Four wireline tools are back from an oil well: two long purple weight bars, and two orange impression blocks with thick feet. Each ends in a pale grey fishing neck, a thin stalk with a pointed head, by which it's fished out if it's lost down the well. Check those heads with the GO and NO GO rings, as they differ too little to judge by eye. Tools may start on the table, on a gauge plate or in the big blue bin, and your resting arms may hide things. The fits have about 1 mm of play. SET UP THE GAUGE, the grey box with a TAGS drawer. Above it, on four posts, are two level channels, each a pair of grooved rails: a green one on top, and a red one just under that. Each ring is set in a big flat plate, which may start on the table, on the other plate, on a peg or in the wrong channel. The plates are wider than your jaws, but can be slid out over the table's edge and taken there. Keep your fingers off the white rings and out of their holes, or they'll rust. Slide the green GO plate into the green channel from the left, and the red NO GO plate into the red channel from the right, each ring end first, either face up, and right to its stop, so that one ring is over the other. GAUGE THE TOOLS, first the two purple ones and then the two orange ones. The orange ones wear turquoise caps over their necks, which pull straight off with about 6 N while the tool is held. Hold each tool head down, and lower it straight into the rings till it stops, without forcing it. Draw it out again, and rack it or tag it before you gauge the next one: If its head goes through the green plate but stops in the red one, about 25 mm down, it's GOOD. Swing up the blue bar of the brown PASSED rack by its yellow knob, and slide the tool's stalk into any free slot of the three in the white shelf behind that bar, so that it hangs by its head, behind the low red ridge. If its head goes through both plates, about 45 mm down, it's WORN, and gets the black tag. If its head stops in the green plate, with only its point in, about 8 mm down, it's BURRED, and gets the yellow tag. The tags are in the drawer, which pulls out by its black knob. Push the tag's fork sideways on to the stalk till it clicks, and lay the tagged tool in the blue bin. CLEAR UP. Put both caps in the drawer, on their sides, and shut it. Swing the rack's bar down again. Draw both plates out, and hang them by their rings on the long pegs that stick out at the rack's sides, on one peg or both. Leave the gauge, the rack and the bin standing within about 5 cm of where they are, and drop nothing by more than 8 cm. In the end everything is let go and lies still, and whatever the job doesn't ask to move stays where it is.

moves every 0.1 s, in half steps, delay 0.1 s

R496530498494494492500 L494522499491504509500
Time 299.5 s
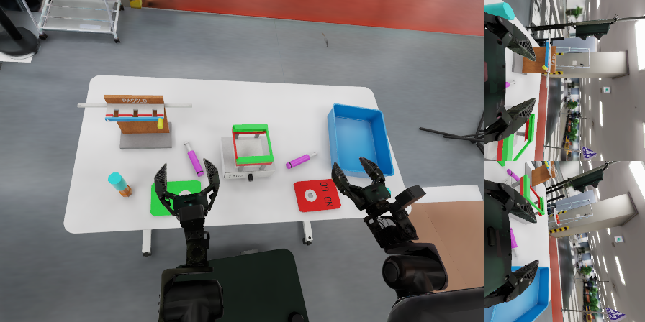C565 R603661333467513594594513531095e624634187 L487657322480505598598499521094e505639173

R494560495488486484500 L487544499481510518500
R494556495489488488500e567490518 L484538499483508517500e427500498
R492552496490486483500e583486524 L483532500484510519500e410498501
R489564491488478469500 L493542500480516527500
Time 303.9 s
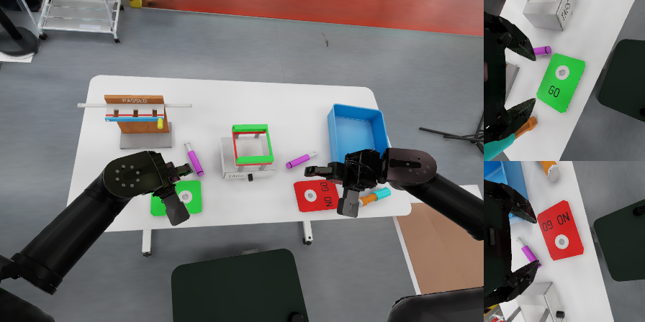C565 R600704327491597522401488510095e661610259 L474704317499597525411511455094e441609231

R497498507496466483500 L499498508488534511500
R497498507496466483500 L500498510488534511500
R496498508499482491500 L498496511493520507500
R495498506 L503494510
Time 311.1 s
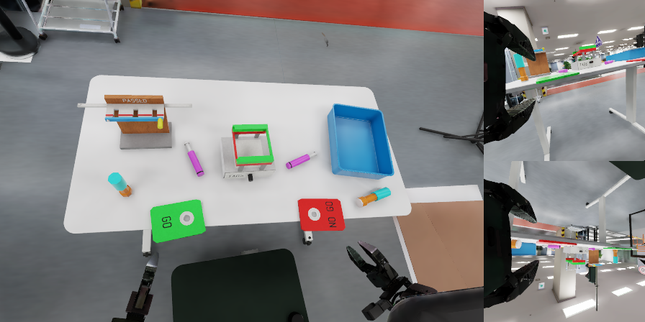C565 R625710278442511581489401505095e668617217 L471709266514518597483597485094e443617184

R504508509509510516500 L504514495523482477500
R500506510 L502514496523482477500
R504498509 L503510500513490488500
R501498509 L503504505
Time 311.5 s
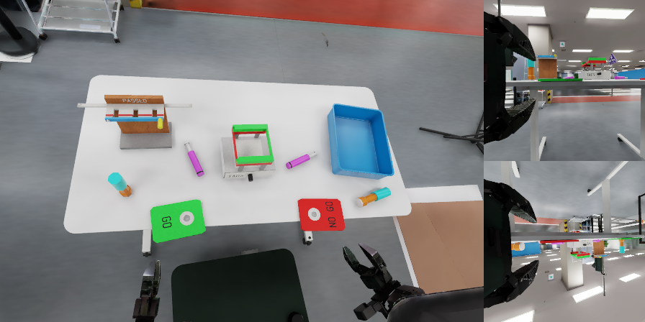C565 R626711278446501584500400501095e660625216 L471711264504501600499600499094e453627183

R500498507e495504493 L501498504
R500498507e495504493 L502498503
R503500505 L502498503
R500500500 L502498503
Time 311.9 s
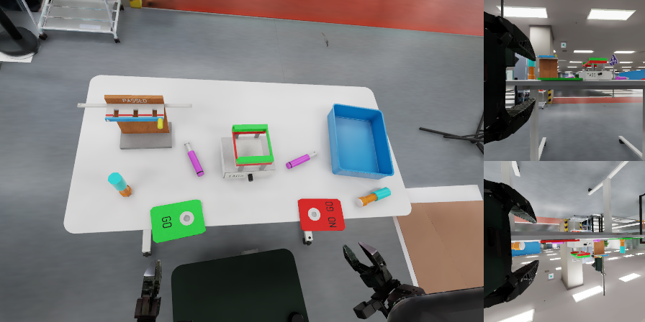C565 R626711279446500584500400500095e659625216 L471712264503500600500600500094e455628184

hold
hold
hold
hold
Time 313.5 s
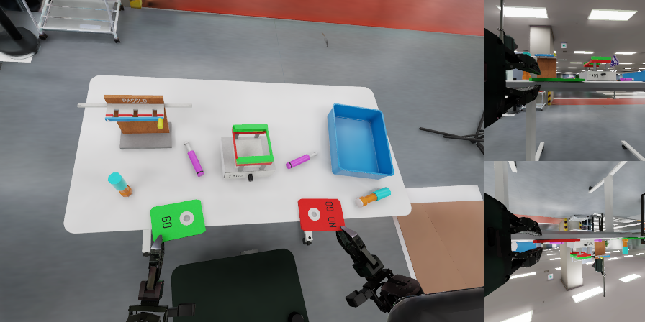C565 R620711287446500584500400500030e659626216 L472711276503499600500600501030e456630188

R497500507 L496504505
R497498510 L500504503
R495498511 L502502506
R497498510 L502502506
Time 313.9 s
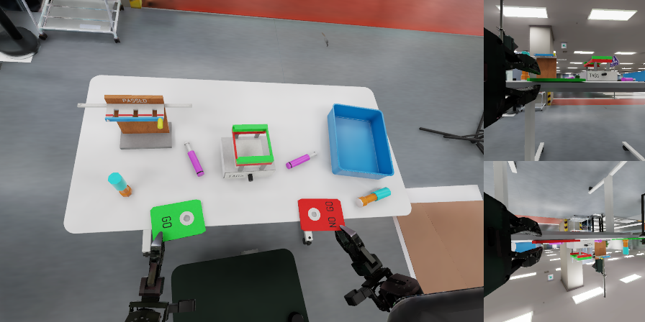C565 R619711288446501584500400501030e658626216 L471711278503499600500600501030e457630187

R499498506 L501500504
hold
hold
hold
R501500502502500499469 L500500500500500500470
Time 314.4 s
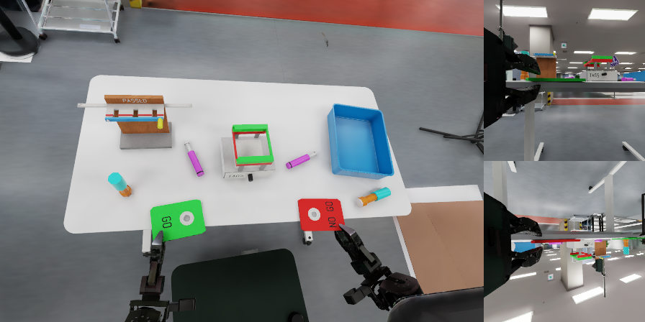C565 R619711289446501584500400501030e658626217 L472711278503499600500600501030e457631187

R501500502500500500469 L500500500500500500470
R501500502501500502479 L500500500500500500480
R501500502500500500492 L500500500500500500492
R500500500500500500492 L500500500500500500492
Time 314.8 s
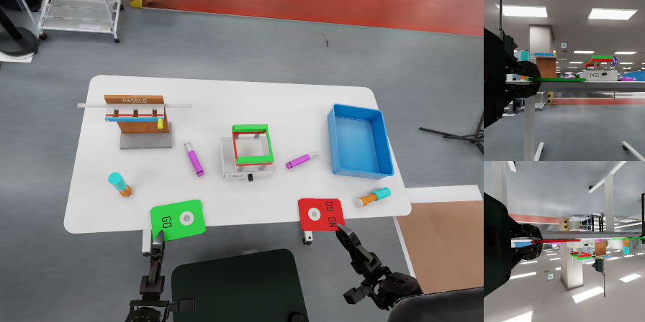C565 R619711289446500584500400500008e658626217 L472711278503500600500600500008e457631187

R502500499500500500492 L500500500500500500492
hold
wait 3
R499490498 L500470503
R499480498 L501440504
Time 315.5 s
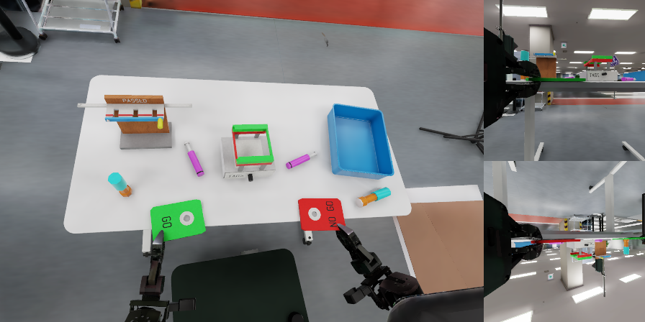C565 R619711289446500584499400500008e659626217 L472710279503500600500600500008e456630187

R500478500 L506442525
R501482502 L514460547
R500484503 L518460563502502499492
R500490503 L509470543
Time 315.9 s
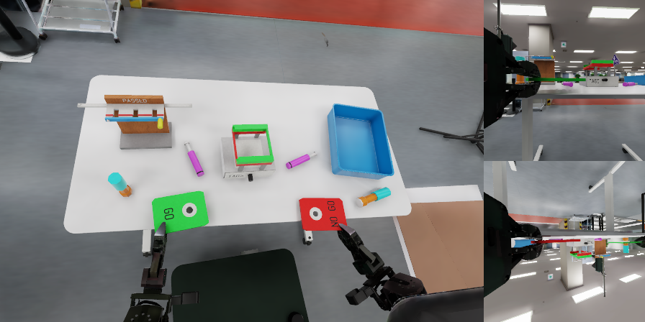C565 R619707288446501584499400500008e662623216 L474702285503501600500600499008e451625186

R501490502 L507472544
R501488502 L514472554501502502492
R500486503 L517464559
R500486503 L514464561
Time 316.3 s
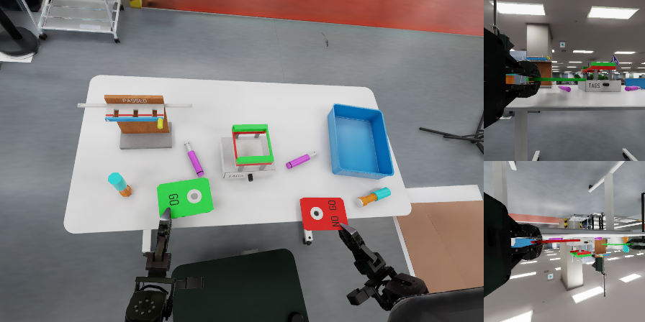C565 R619706288446501584499400500008e663622215 L477697294504501600500600499008e449625189

R500484503 L516464564502502499492
R501488502 L513470550
R501494502e500498490 L511470546503502500492
Re497502490 L516472553
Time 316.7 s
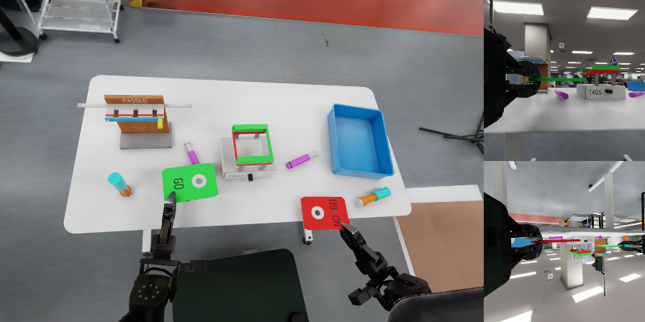C565 R619704289446501584499400500008e665620215 L479692305505501600500600499008e449626193

L518466556503504500492
L517468554
L515472548
L516472543503504498492
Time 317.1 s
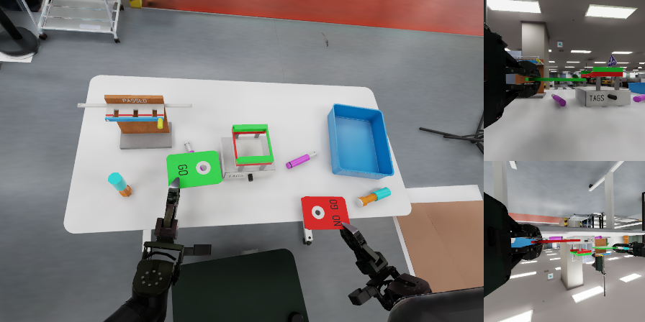C565 R619704289446501584499400500008e664620214 L482687315507501600500600499008e449626197

L514476537
L513480535503504500492e505506511
L512482531
L506482530
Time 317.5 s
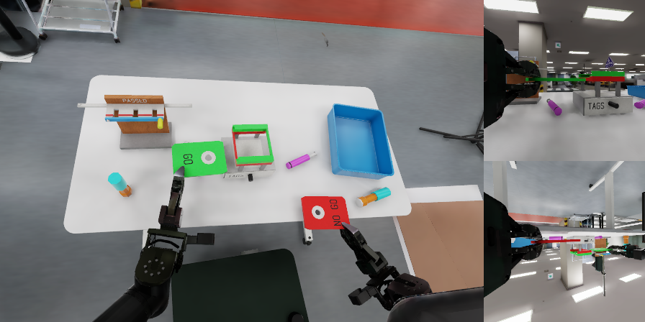C565 R619704289446500584499400500008e664620214 L485684322509500600500600500008e449627200

L507482527500502500492
L506482525
L506482523502504499492
L507486520
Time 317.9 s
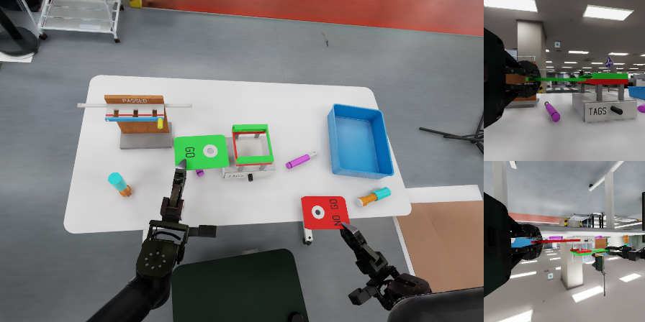C565 R619703289446500584499400500008e664620214 L486681327510501599500600499008e450627203

L500490514
L501492512501502502492
L505492514
L504492509
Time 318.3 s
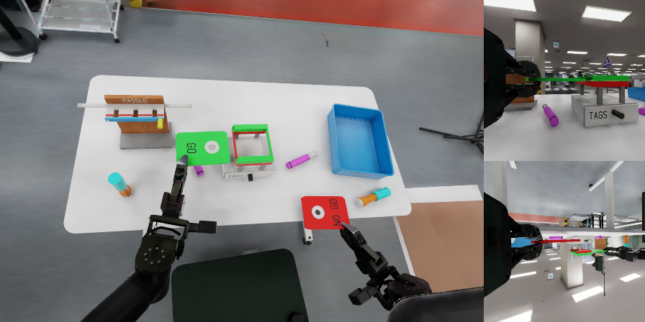C565 R619703289446500584500400500008e664620214 L486680330512501599500600500008e449627204

L506492508502502499492
L507494510
L504494509
L502496503
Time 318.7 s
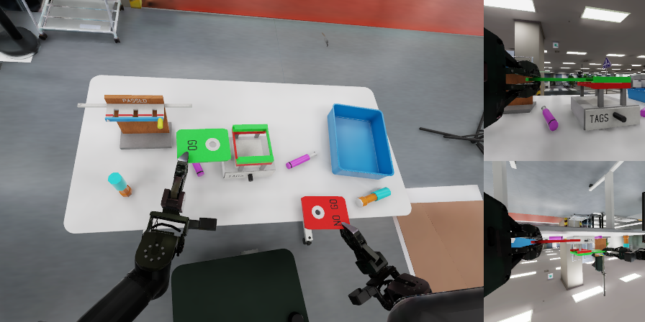C565 R619703289446500584500400500008e664620214 L487679332512500599500600500008e450627205

hold
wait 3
R486490525 L510500500
R472480550 L517502500
R469470566 L523502501500502500492
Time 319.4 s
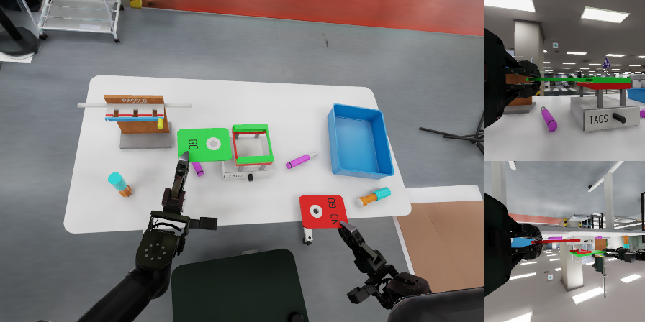C565 R617703291446501584499400501008e665620214 L488679332513500599500600500008e450627205

R484478546 L516500501
R483478544 L514498502
R475480555500498500492 L517498503
R472472564 L521498502
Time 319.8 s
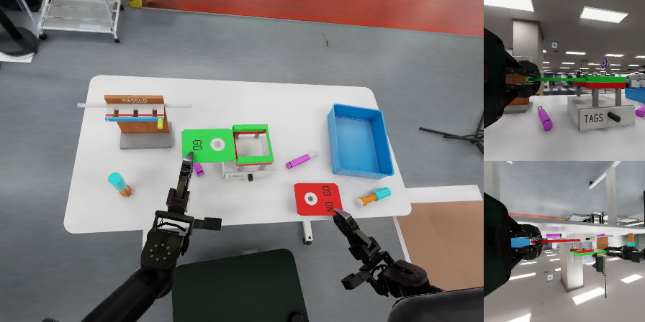C565 R611699301446502584499400501008e665619217 L491679332514500599500600500008e451628206

R473470566 L532498504
R469472564503498500492 L543500506
R479476550 L541500505
R479476550 L541500505
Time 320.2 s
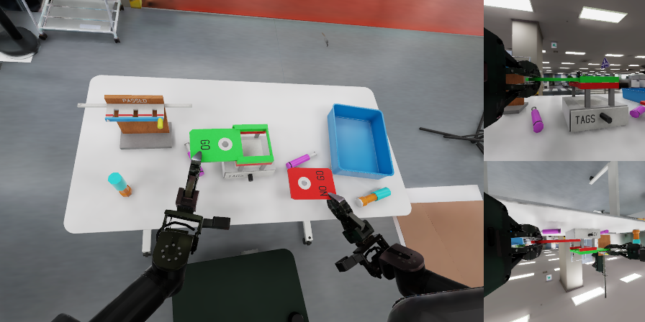C565 R606695313445501583500400501008e665620221 L497679333513500599500600500008e454631207

R472478554 L548500505
R473472559503498500492 L550500504
R475474555 L542500504
R479478550 L540500504
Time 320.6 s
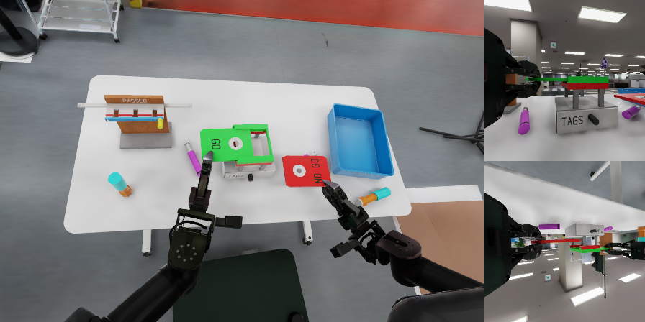C565 R601691323444501583499400501008e664621225 L506679334513500599500600500008e459634209

R478478545501498502492 L538500505
R480480541 L534500503
R483482539 L531500502
R484484533503498500492 L528500502
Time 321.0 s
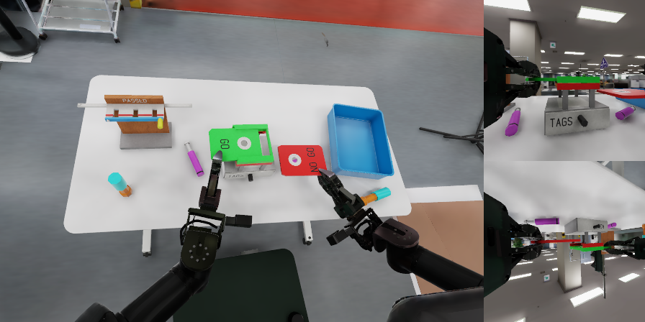C565 R596688331443501582499400501008e663622229 L512679334513500599500600500008e463636210

R488486531 L528500502
R491490529 L526500501
R489490523500498500492 L524500503
R490492520 L521500502
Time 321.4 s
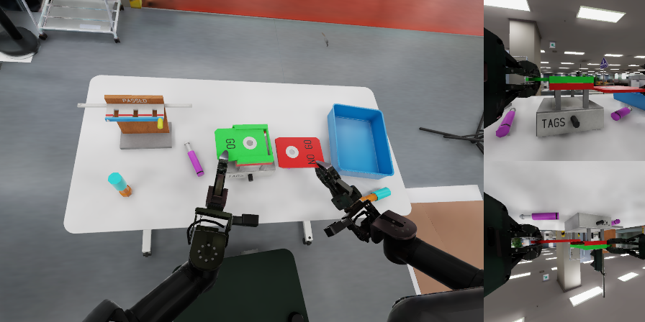C565 R593686336442500581500400500008e661623232 L517679335513500599500600500008e465637211

R494494519 L518500502
R495496513 L513500501
R495496511500498500492 L507500500
R495498511 L507500500
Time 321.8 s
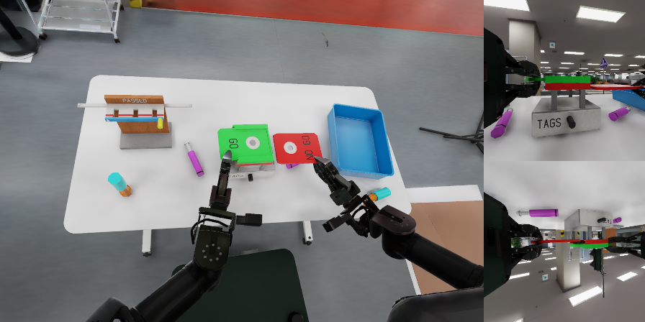C565 R592684339441500581500400500008e661623234 L519679335513500599500600500008e467638212

R498498511 L507500500
R495496511 L507500500
R494496512500498500492 L507500500
R496498508 L507500500
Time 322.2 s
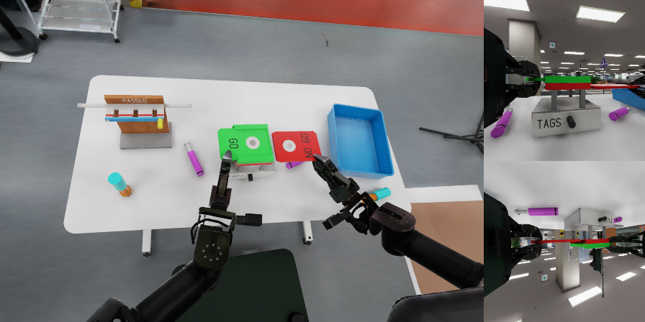C565 R591684341440500580500400500008e660623235 L519679335513500599500600500008e467638212

R501500504 L507500500
L506500498
L506500498
L507500500
L506500498
L506500498
L506500498
L506500498
L506500498
L506500498
L506500498
L506500498
R488496501 L506500498499500498528
R477494499 L506500498499500498528
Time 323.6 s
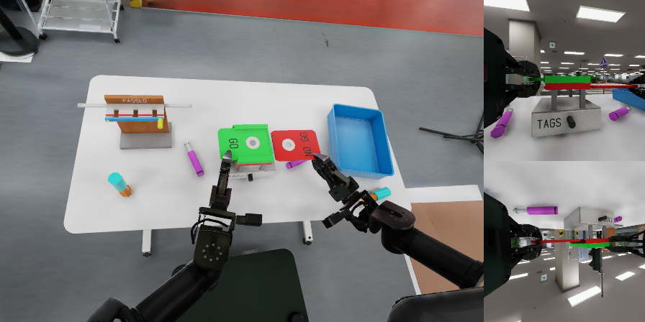C565 R590684342440500580499400500008e660624236 L519679335513500599500600500010e467638212

R468494496 L502500499500500500523
R469500495 L493504500498500501509
R471502494 L489504471
R468500493 L485502442
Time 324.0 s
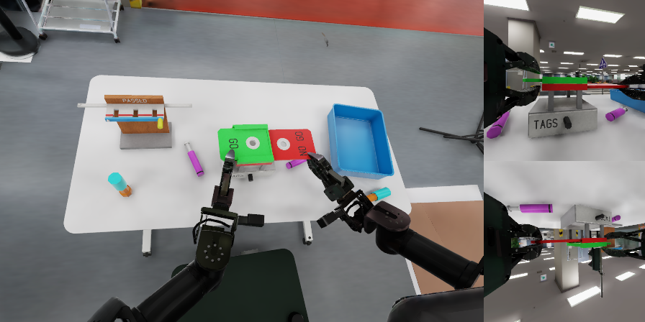C565 R585683342440500580500400499008e659625235 L520678335514500599501600500034e467638211

R469500495 L488506435
R463502492 L463500462499498506500
R461502493 L436490486499496513500
R463502492 L436486499499494513500
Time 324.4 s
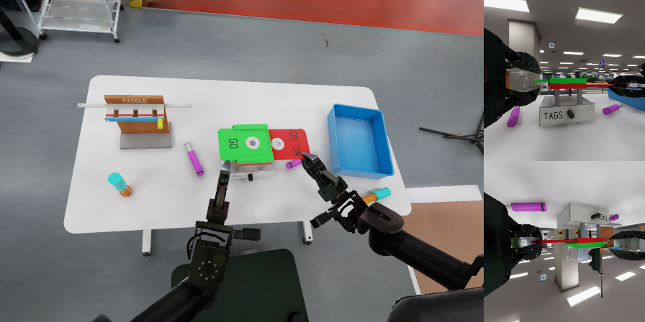C565 R581683341441500581499400499008e657627235 L516678326514500599498600500035e462636205

R450500489498494501492 L440484509501494512500
R445500485498494501492 L436482516500496514500
R448500486498494504492 L438482517500496514500
R500500500500500500492 L500500500500500500500
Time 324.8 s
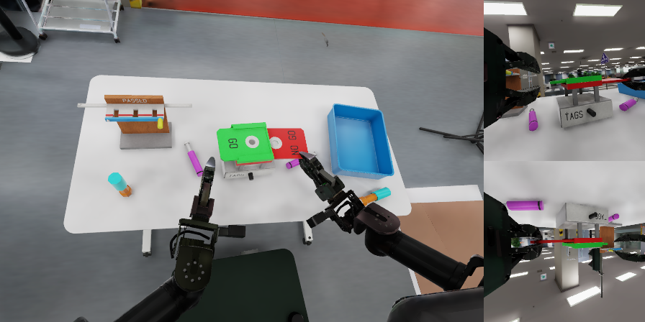C565 R578683342441499581499400498008e655628235 L504675327511502599489599499035e456632204

R500500500 L500500500500500500500
R508502501 L494500499
R522500507 L485496503
R519500506 L493496505
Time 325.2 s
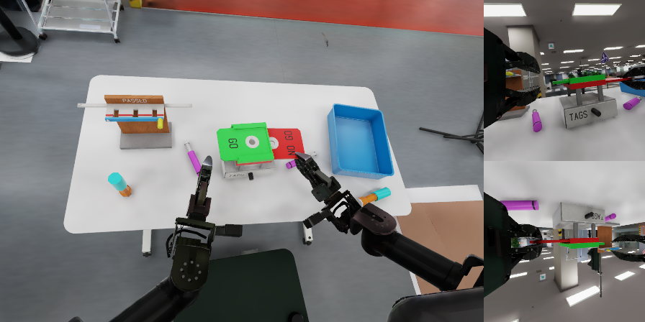C565 R575683341440499580500400499008e654629235 L503675327511502599488599499035e455631204

R518500504 L495496503
R518500504 L495498503
R516500506 L495498503
R520502508499500498492 L497498502
R521502509499496498492
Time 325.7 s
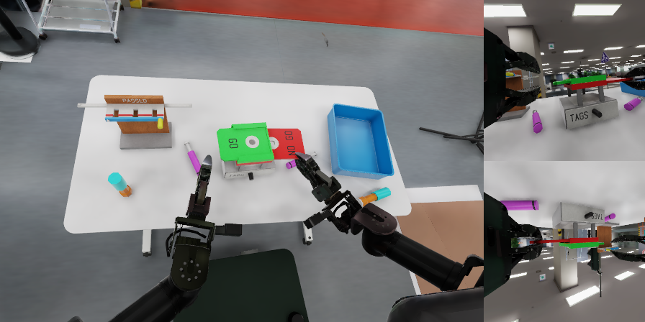C565 R575683341440499580500400499008e655628235 L503675327511502599488599499035e455631204

R520502510
R520502510500498497492
R498502504
R491500501
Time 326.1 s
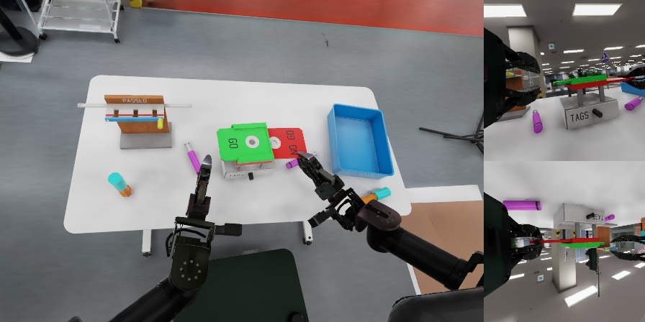C565 R577683342437500578500400499008e656627237 L502675327510502599488599499035e455631204

R487502499
R482502498
R478502496
R478502493
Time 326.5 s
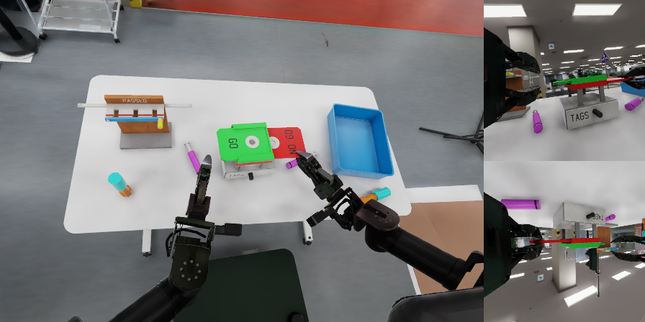C565 R576683342438499578499400499008e655628237 L502675327510502599488599499035e455631204

R485502496
R492502496
R496502498
R498502497
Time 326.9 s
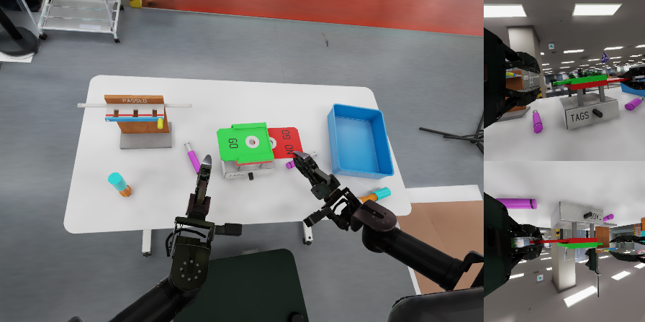C565 R573682342438500578499400499008e654628237 L502675327510502599488599499035e455631204

R498502497
R498502497
R498502497
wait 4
R504502502500496500492
R509504506501494502492
R509504506501494502492
R507502507
R495502503
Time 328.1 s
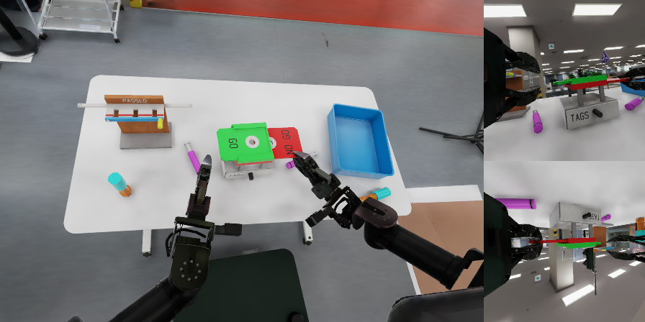C565 R573683342434499575501400499008e654628238 L502675327510502599488599499035e455631204

R483502500
R472502498
R464500494
R478500496
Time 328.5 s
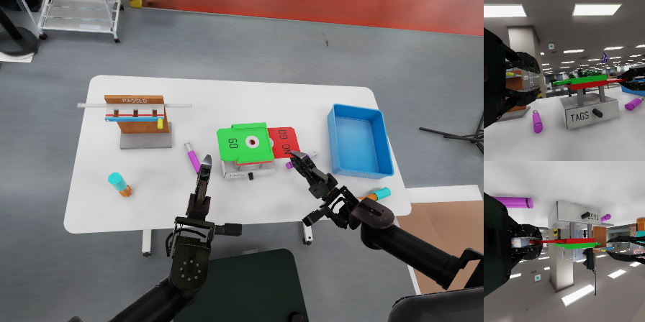C565 R571683342435499576500400498008e652629238 L502675327510502599488599499035e455631204

R477502495
R477502495
R473502493
R480502492
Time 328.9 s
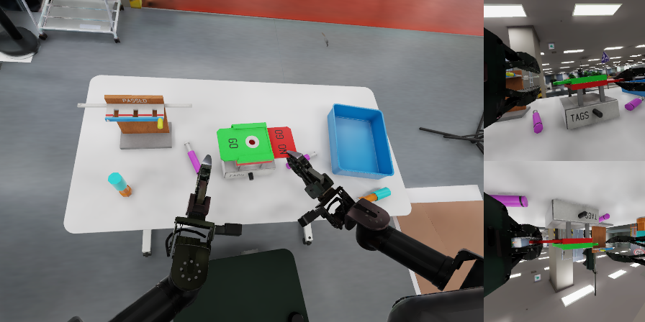C565 R567683342435499576500400498008e651630238 L502675327510502599488599499035e455631204

R483502493
R477502492
R475502493
R471502491
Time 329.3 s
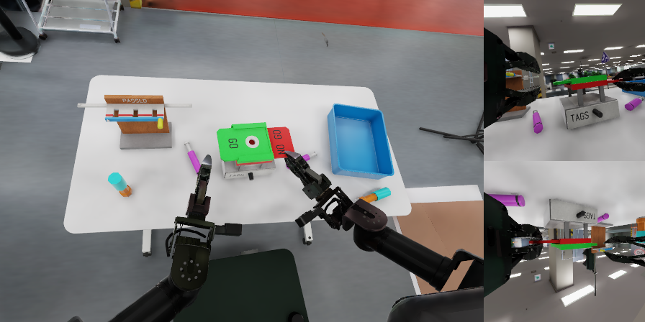C565 R565683341436499576500400498008e650631238 L502675327510502599488599499035e455631204

R479502491
R485502493
R485502493
R488502494
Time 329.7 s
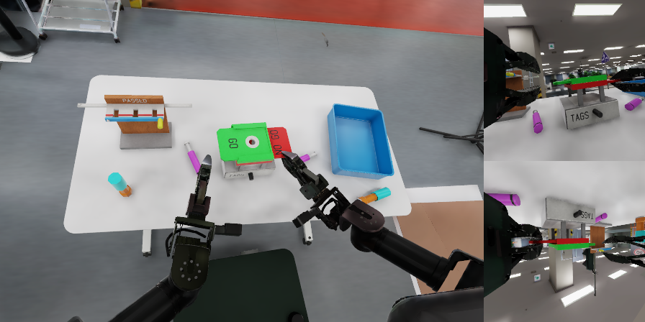C565 R563683341436499576500400498008e649631238 L502675327510502599488599499035e455631204

R491502494
R492502496
R495502496
R496502498
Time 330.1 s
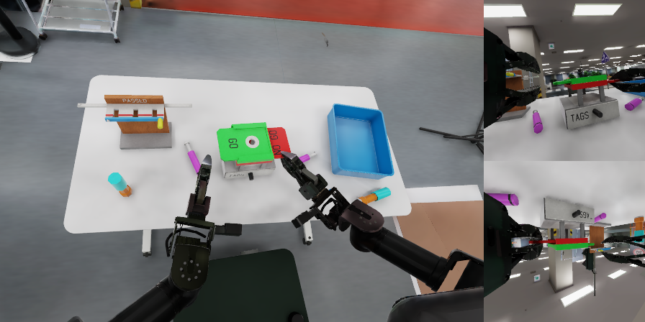C565 R563683341435499576500400498008e649632238 L502675327510502599488599499035e454631204

R498502497
R498502497
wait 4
R492502496 L471492508500498507500
R485502496 L443484516500496514500
R487502495 L456484514501496512500
R487502495 L462484512501496512500
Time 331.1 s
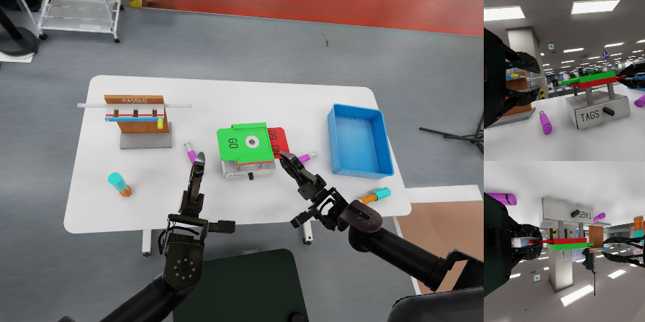C565 R561683340435498576500400498008e648632238 L496673329508503600482598499035e452629205

R484502494 L458484513500496514500
R479502495 L449482514501494519500
R478502493 L452482515501494519500
R478502493 L458488513501496519500
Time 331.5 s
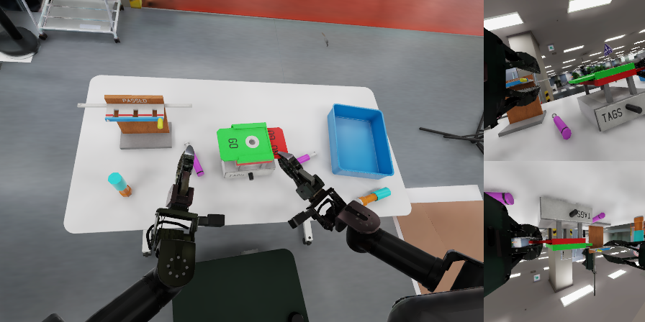C565 R559683340435498576500400498008e647632238 L487670332504503600471596499035e449626206

R484502494 L461490511501496519500
R487502495 L465492510500494517500
R489502495 L470492509500494517500
R493502497 L473492507500494520500
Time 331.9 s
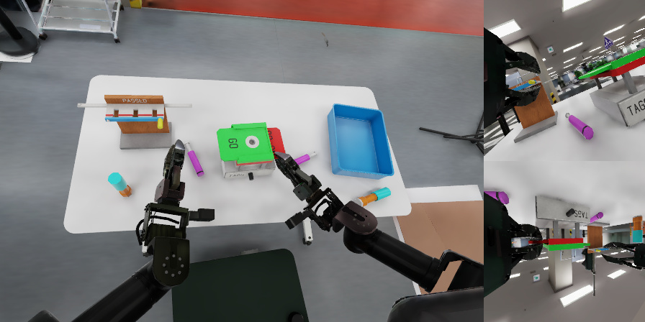C565 R558683340435498576500400498008e646633238 L479667335500502600459591498035e447625208

R495502496 L473494507500494520500
R495502496 L477496506500496517500
R493502497 L477496506500496517500
R493502497 L479496505500494517500
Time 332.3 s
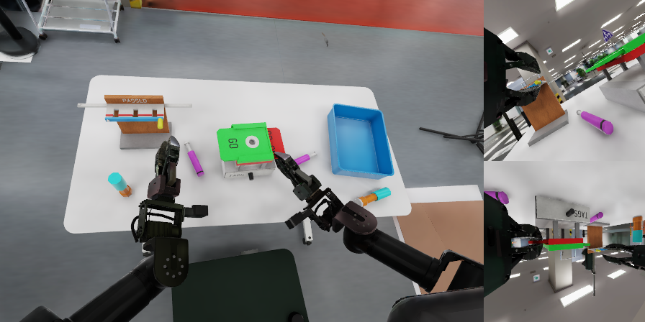C565 R557683340435498576500400498008e646633238 L474666336495502600447585496035e446624209

R495502496 L483496504500494517500
R495502496 L494500502500498510500
R493502497 L494500502500498510500
R493502497 L492498503500496514500
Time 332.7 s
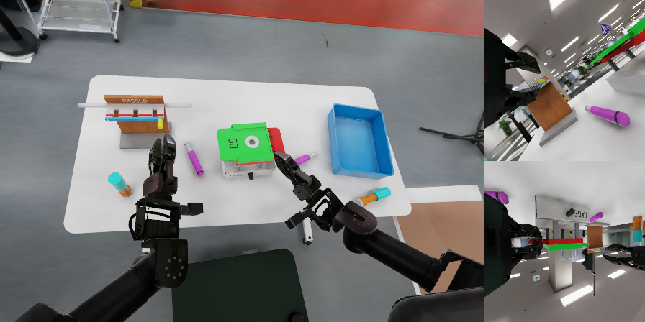C565 R557683340435498576500400498008e646633238 L470665337492501600438578494035e446624211

R495502496 L495500503500496510500
R495502496 L497502502500498510500
R493502497 L494500502500496514500
R495502496 L496502501500496510500
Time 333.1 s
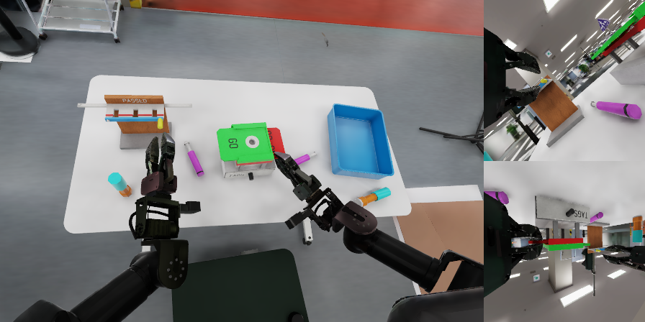C565 R557683340435498576500400498008e646633238 L468664338489500599431572492035e447624212

R495502496
R493502497
R493502497
R495502496
R495502496
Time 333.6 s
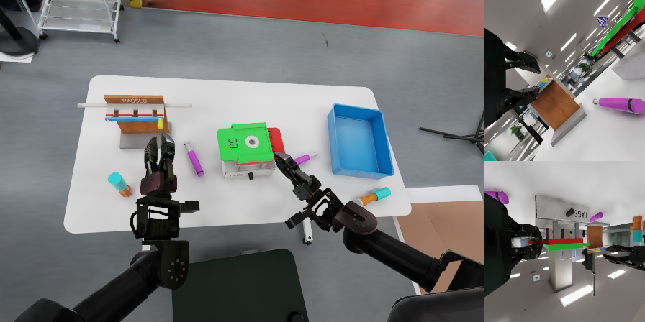C565 R557683340435498576500400498008e646633238 L468664338487499599429570492035e448625213

R493502497
R495502496
R495502496
R493502497
R495502496
R495502496
R495502496
R495502496499500498540 L498500514
R493502497499500498540 L496502525
R502500503500502500533 L496500530
R515496514502504499515 L496498530
